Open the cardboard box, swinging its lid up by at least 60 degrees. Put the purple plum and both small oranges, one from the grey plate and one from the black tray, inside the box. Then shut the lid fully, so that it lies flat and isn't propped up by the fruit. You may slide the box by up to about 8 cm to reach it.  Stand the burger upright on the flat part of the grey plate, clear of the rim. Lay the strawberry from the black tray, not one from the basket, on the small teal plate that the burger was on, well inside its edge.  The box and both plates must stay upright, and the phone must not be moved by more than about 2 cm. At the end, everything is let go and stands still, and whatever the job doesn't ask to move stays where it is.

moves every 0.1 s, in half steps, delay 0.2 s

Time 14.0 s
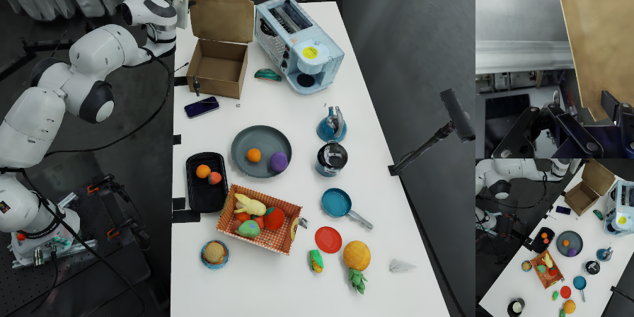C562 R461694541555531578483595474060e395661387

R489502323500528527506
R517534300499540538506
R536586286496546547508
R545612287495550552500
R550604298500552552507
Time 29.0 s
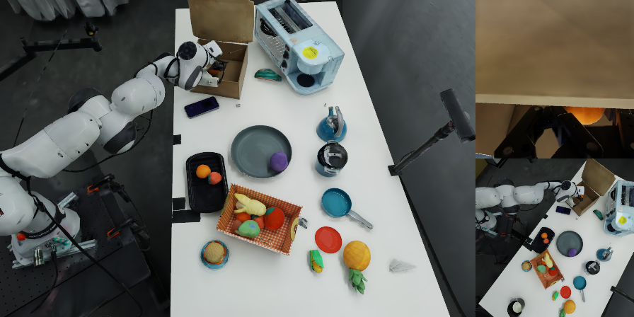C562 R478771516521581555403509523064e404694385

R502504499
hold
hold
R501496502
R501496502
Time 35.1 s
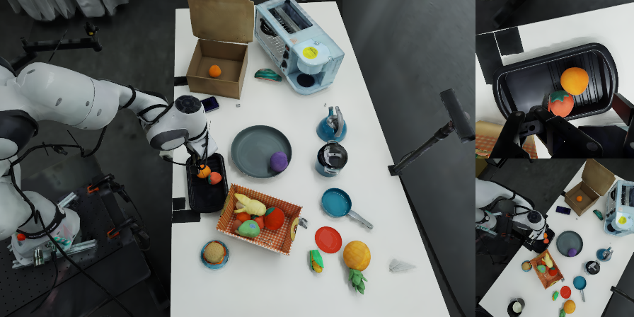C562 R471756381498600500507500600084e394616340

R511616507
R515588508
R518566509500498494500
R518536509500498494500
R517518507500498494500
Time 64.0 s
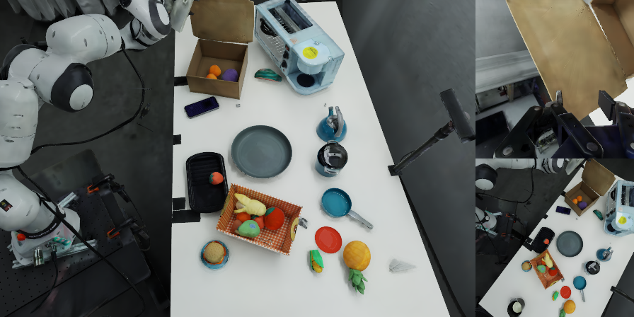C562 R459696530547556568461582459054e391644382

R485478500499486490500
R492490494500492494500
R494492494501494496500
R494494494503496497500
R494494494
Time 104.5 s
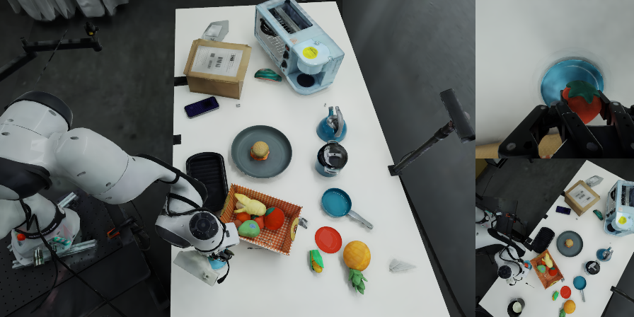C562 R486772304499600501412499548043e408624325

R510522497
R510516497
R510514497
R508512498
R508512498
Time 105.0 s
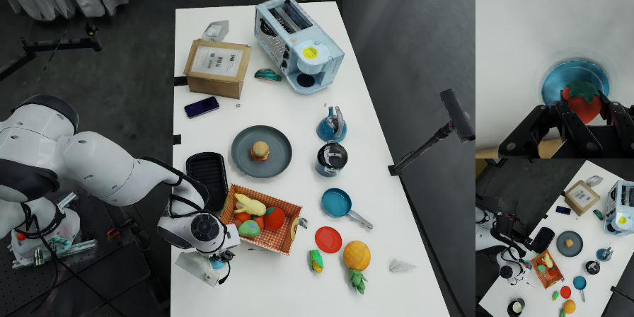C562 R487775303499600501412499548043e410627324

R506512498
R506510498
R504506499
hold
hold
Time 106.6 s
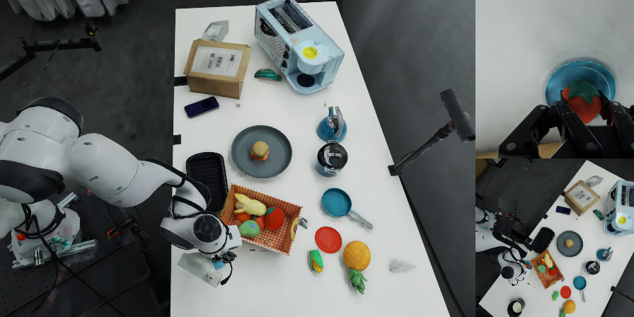C562 R488777303499600500412499547043e412628324

R496498501500500500512
R496498501
hold
hold
hold
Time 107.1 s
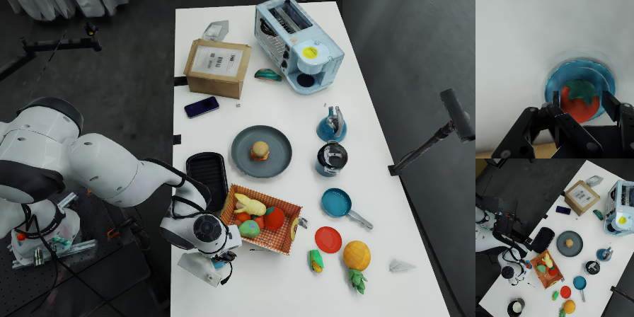C562 R488777303499600500412499547061e411628324

R500496500
R500496500
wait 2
R500474500
R500448500
R496406499
R487370500
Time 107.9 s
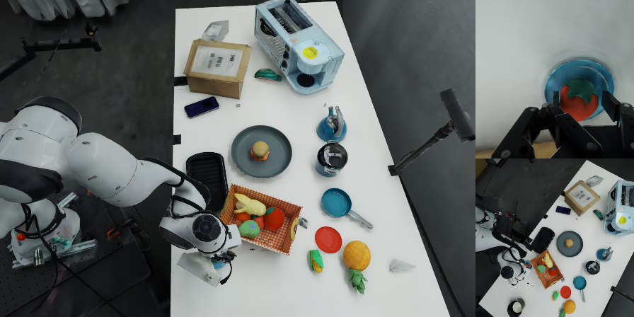C562 R489775303501600501412500547061e409626324

R466344500497500505510
R447332506498502507510
R428342512498504507520
R414356514498504507511
R420390512497506505514
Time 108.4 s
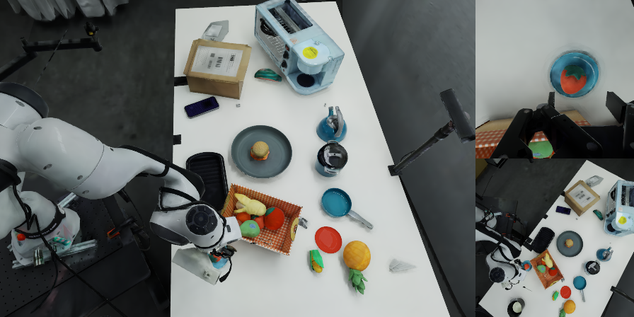C562 R488753303502600501411501545073e397616323

R430416509497506505505
R449452505497506505505
R469478501497506505500
R482494497495504506500
R490500495495504506500
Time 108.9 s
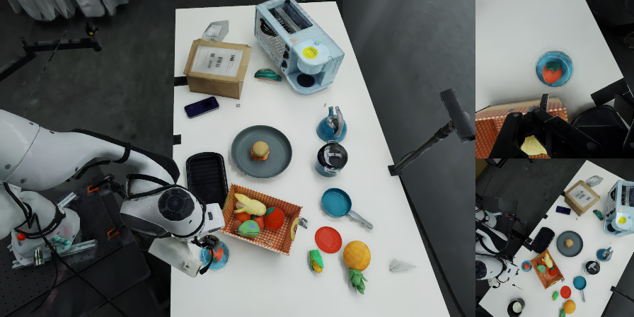C562 R477734306502600502411501545088e377606321

R494500495495504506500
R496498495495506506500
R499498496495504506500
R501498496
R505496496
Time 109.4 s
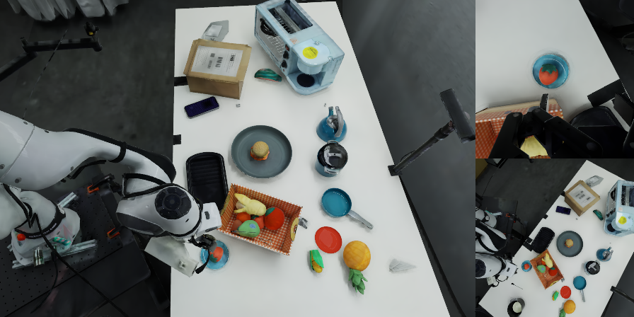C562 R475734305501600501411500546088e376606320

R507496496
R506498498
R504502499
R502504499
R502506499
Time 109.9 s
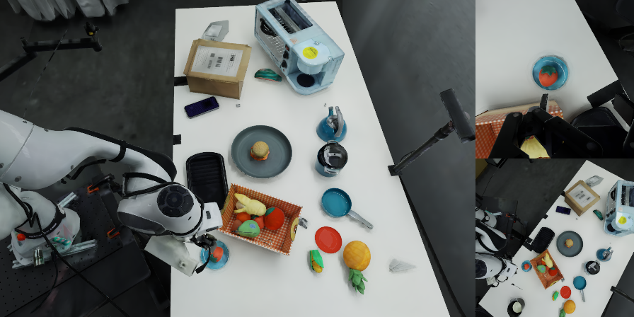C562 R476733305499600500412499547088e376606321

R502506499
R502504499
R502504499
R504502499
R503500501
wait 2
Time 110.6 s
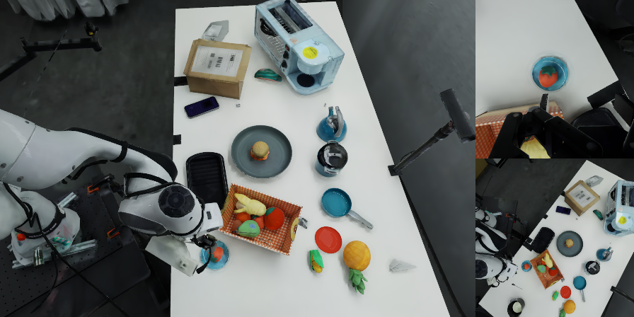C562 R476734305499600500412499547088e377606321

hold
hold
hold
hold
hold
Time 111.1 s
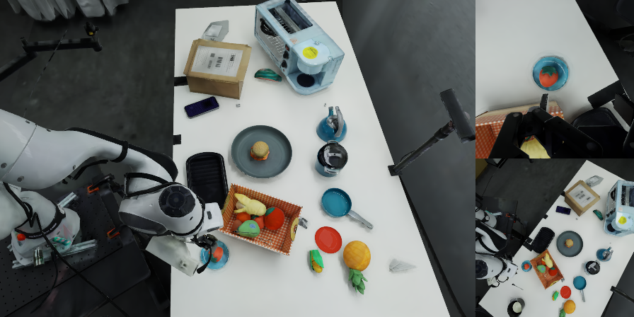C562 R476734305499600500412499547088e377606321

done
